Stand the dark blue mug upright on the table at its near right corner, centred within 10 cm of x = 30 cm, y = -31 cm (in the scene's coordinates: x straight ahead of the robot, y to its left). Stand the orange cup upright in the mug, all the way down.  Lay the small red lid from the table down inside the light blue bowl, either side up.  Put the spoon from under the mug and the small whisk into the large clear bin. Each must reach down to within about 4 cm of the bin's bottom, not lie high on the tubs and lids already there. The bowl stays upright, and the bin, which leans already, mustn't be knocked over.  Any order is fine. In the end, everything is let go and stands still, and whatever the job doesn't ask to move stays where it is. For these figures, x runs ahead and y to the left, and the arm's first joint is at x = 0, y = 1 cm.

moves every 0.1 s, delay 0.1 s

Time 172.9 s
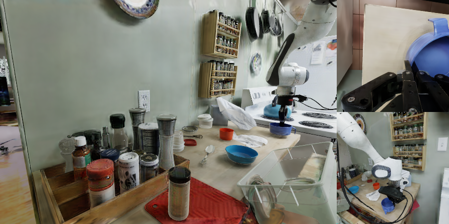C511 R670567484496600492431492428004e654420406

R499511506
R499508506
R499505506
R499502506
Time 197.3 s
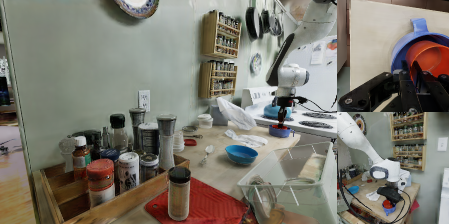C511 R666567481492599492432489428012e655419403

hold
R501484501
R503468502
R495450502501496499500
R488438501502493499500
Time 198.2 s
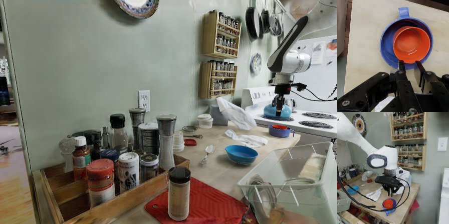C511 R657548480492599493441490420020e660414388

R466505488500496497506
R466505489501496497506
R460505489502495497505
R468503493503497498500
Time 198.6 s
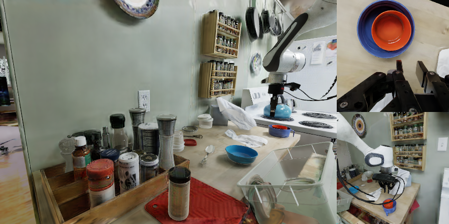C511 R644549475494599491447489416026e659414385

R466503494503497498505
R465503494503496498506
R459504493504495498505
R467504496504497498500
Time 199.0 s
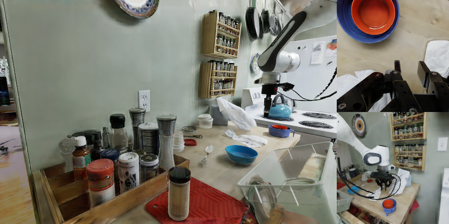C511 R635550472494599491451489413031e658414384

R465505495504497499506
R464505494504496499506
R458505492503496499506
R466504495503497499500
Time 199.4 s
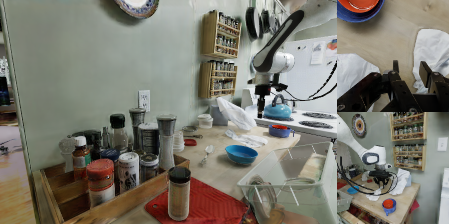C511 R623550468496600492457491410037e656414383

R463504494503497499506
R461505494503497499506
R456506493503496499505
R464506496503498500500
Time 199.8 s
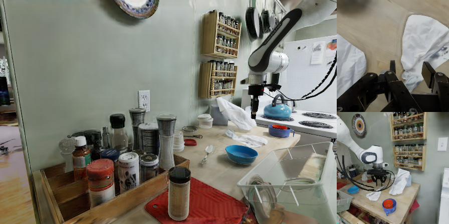C511 R614550465497600493462492408044e655414383

R462507496503497500506
R460508496503497500506
R453510495503496500500
R461510498502498500500
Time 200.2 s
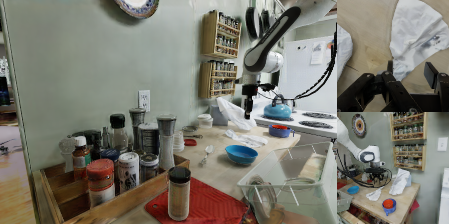C511 R602550461497600494469494405050e652414382

R458510498502498500506
R456510499502497500506
R449510497502496500500
R458509499
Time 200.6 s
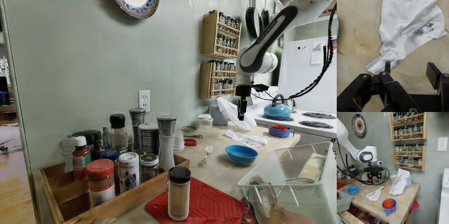C511 R592551457498600495474495404056e649414384

R456510498501498500505
R454510498501497500505
R448511497501496500500
R457510498
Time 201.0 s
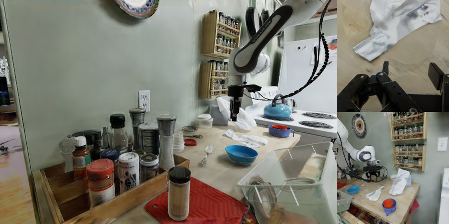C511 R583551455498600496479496402061e646415385

R455511497501498500506
R453511497501497500506
R448511495502496499505
R457511497502497499500
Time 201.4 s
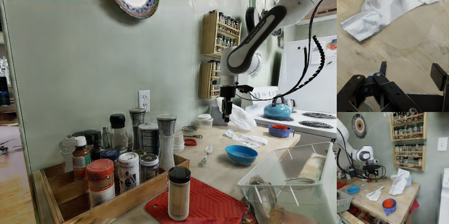C511 R572552452498600496484496401067e641416387

R456512497502497499506
R454512497501497499506
R449512495502496499505
R458511497501497499500
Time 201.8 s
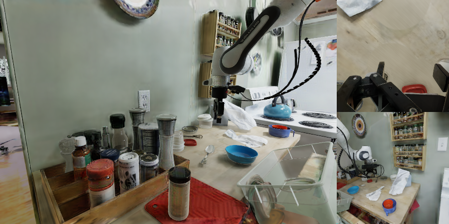C511 R559552448498600498490497401073e636418389

R457512495501496498505
R455512495501496498505
R450512493501495498505
R459512495501497498500
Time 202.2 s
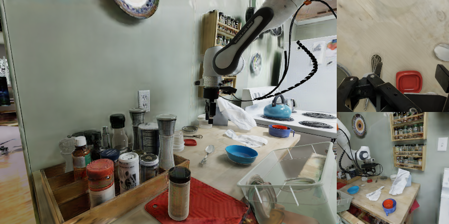C511 R548553446498600499496499400079e630420391

R458517494501496498507
R459520494501496497507
R458522494501496497506
R461522494501496497500
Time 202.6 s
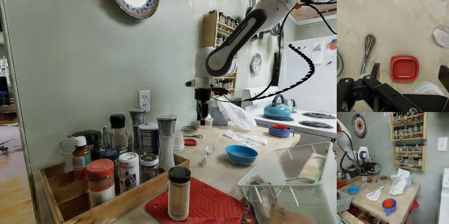C511 R539555443498600500502500400086e625423393

R469525496
R477527499
R483527501
R485526502
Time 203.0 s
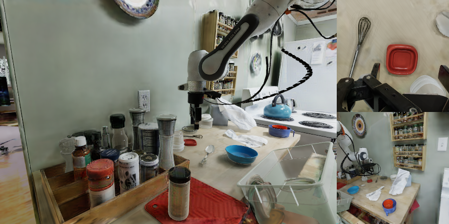C511 R533559441500600499505499400086e620426395

R486523501
R486521501
R485520500
R485520501
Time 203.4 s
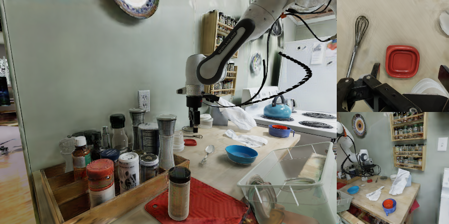C511 R532563441501600499505499400086e617429397

R485520501
R486518501
R487515501
R488513501
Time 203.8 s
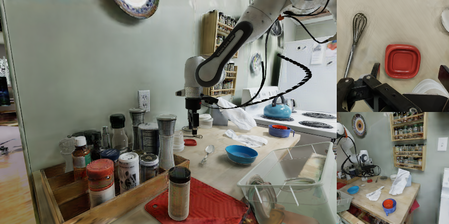C511 R531565441501600499505499400086e616430398

R489511502
R491510501
R494508501
R497504502
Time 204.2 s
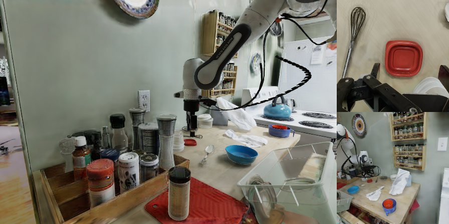C511 R529568441500600500504500400086e614431399

R500501502
R501498502
R502497501
R502498501
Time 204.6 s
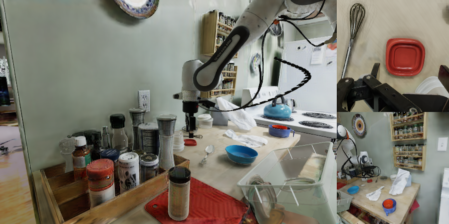C511 R528568442500600500503500400086e613432399

R502498500
R502498499
R502498499
R502498499
R502498499
R502498499
R502498499
R502499499
R503499499
R503500499
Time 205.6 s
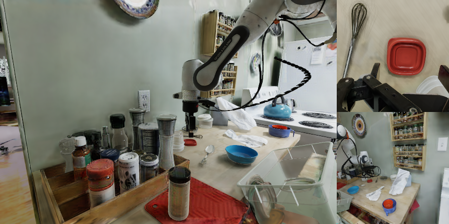C511 R528568442500600500503500400086e613432399

R503500498
R502500499
R502500499
hold
hold
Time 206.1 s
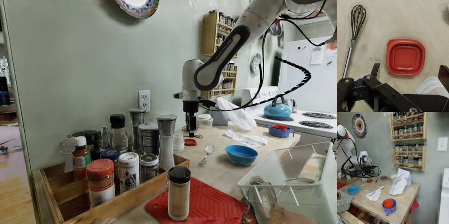C511 R529568441500600500503500400086e613432399

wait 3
R500508500
R500515500
R499520501
R497522502
R495523503
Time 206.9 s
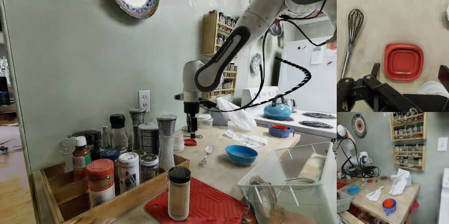C511 R530571441502600500504500400086e613432399

R494521503
R493519503
R493518503
R492517504
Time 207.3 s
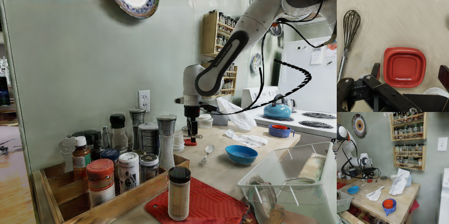C511 R531575441502600500504499400086e611434400

R492517504
R492514504
R492511504
R491509504
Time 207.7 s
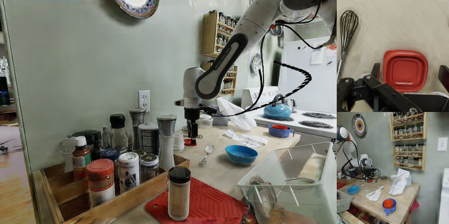C511 R531577441502600499504499400086e610435401

R491507504
R492507503
R494505503
R496503502
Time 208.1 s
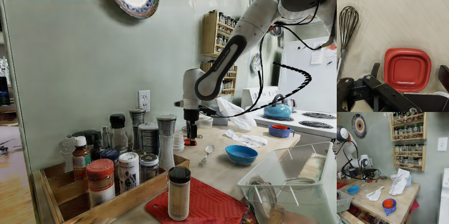C511 R529578441501600500504500400086e609436401

R498501501
hold
hold
hold
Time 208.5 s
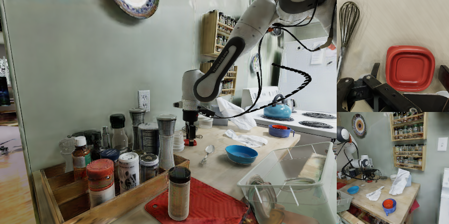C511 R529579442500600500504500400086e609437402

hold
hold
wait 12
R501499499500500500460
R501499499500500500460
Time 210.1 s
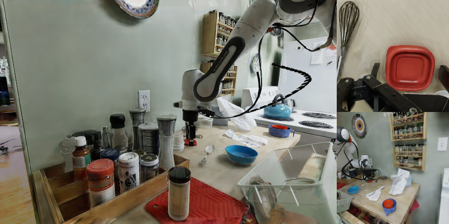C511 R529579442500600500504500400078e609437402

R501499499500500500460
R501499500500500500460
R500500500500500500460
R500500500500500500460
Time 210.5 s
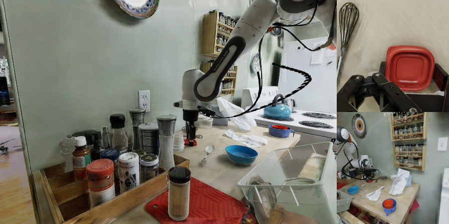C511 R529578442500600500504500400069e609437402

R500500500500500500460
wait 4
R500483500
R500466499
R511449489
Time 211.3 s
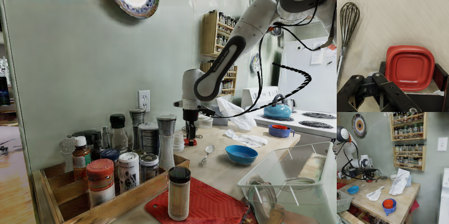C511 R528576442500600501504501400069e611434400

R523439478
R534451467
R540466460
R543480457
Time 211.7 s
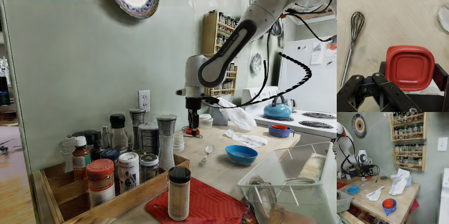C511 R534561437500600502504502400069e619426394

R535491465
R532494467
R530494467498501502490
R531493464498501503490
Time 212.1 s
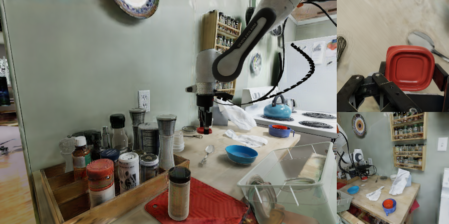C511 R545559428503600501504501400069e628420388

R524493470498501503490
R525492469499501503490
R526491469
R529491465
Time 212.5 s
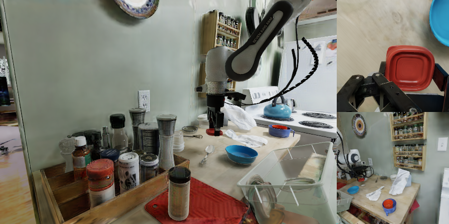C511 R556558418503600500504500400069e637416381

R523492471
R524492470
R524492470
R524493470
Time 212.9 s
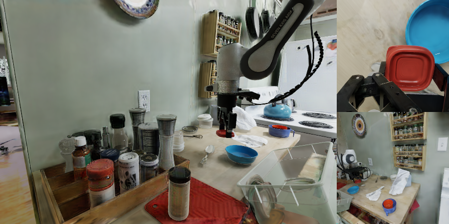C511 R564557410503600500504500400069e645414375

R522493472
R516499477500500503490
R511504482500500503490
R506507486
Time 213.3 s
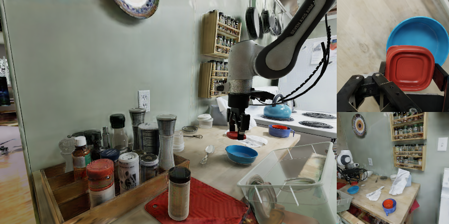C511 R571557403502600501505501400069e650413371

R503508489
R500507491
R498506492
R497505492
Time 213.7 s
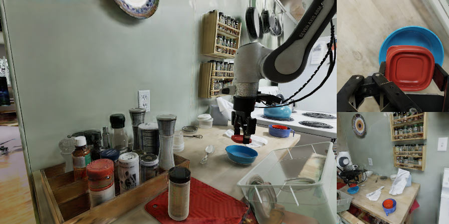C511 R574559402502600501505501400069e651413370

R496506492
R496505492
R494504493
R493502495
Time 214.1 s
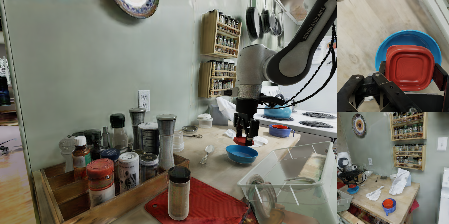C511 R575561400502600501505501400069e651413370

R492501496
R491500497
R491500497
R491500497
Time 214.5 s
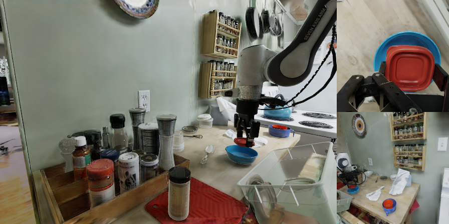C511 R575561400501600501504501400069e651413370

R492501497
R494501499
R496501500
R497501501
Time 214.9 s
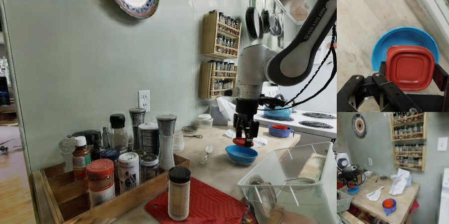C511 R574561399500600501504501400069e651413370

R498501501
R498501501
hold
hold
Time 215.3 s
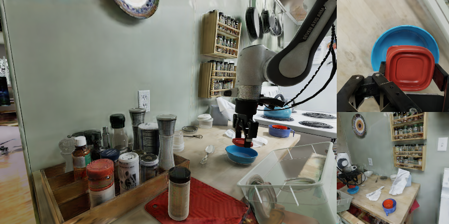C511 R573561399500600500504500400069e650413370

hold
hold
R501499502
R501499502
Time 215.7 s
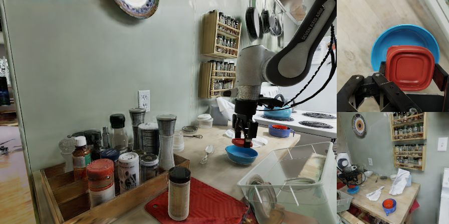C511 R573561399500600500504500400069e650413371

hold
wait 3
R501508500
R501516500
R501521500
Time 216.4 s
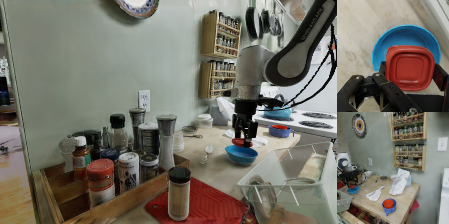C511 R573562400500600500504500400069e648413371

R502523500
R503522500
R503519500
R502516500
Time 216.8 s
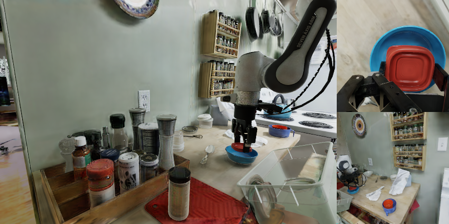C511 R573568400500600499504499400069e643414375

R501514500
R501513500
R501512500
R501509500501502500514
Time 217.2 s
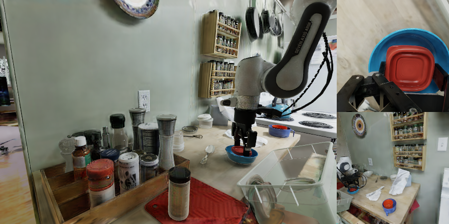C511 R574571400500600499505499400069e640415377

R500507499501502500507
R500504499501501500507
R500503499
R500502499
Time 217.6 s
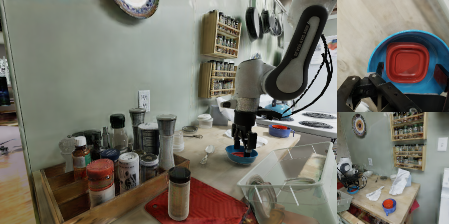C511 R574572400500600499505499400076e639415378

hold
hold
hold
hold
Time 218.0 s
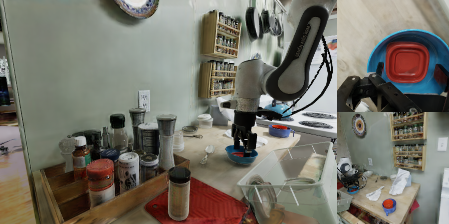C511 R573572399500600500504500400076e638415378

hold
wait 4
R500484500
R500468501500501500500
R493452512500504500495
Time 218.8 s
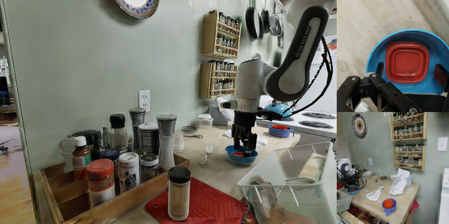C511 R573570400500600500503500400075e641415376

R487439522500505500495
R481449532500505500488
R479464537499505500492
R478481539498504499494
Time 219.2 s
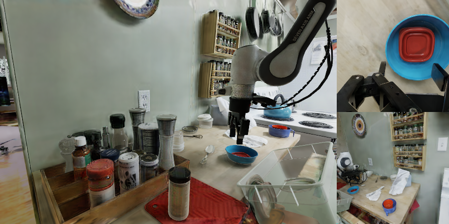C511 R567557408498600503497503400063e647414373

R485493528497502498500
R483498530497501497492
R480501532497501497492
R476500538497502497494
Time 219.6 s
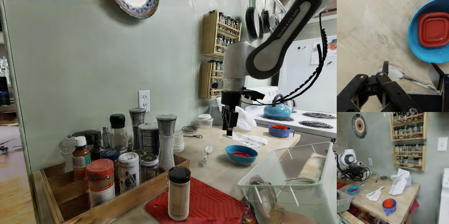C511 R561555418497600502492502400055e644414377

R481500530497501497500
R480500532497501497492
R478500533497501497492
R475499538498502497492
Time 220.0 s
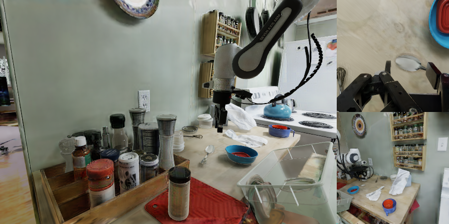C511 R556555427497600502488502401047e638416382

R480499530498501497500
R480500532498501497492
R478500533498502497492
R475499538498502497492
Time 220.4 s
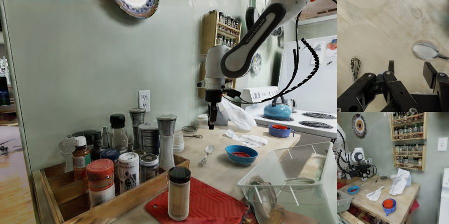C511 R550555436498600502485501401039e633418388

R480499530498502497500
R479500532498502497493
R478500534498502497493
R475498538498503497492
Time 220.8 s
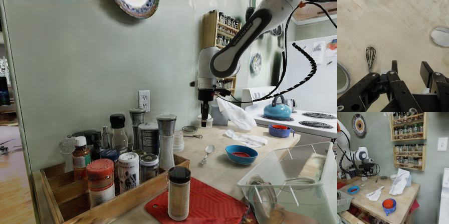C511 R544554446498600502482501402031e628422393

R481499530498502497500
R479503531498503497491
R479507531498503497491
R478508532498503497491
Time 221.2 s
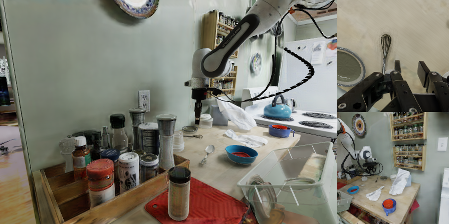C511 R537555457498600501478501402023e622427399

R480508529498503497500
R485513521499502497500
R489515514499501497500
R492515508499500497500
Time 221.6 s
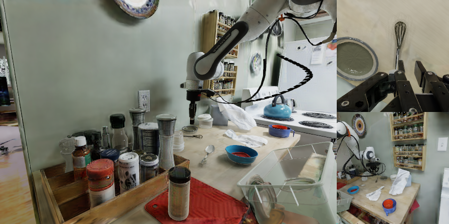C511 R533559463498600501476500403022e618431404

R494513506
R495510506
R495508506
R495507505
